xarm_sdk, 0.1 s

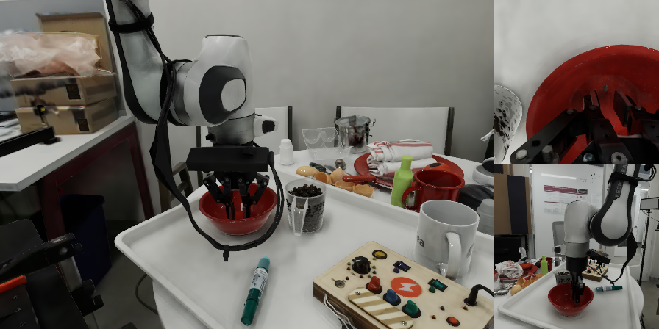R 517 114 37, -1 0 -100, -63 78 1, 19. Camera 156 -364 403, 58 71 -39, 76 -65 -6
arm.set_servo_cartesian([517.3, 114.3, 36.7, 179.7, -0.3, -140.8])
arm.set_gripper_position(194)

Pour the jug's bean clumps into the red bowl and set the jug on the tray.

arm.set_servo_cartesian([516.5, 114.3, 39.7, 179.6, -0.3, -140.9])
arm.set_gripper_position(193)
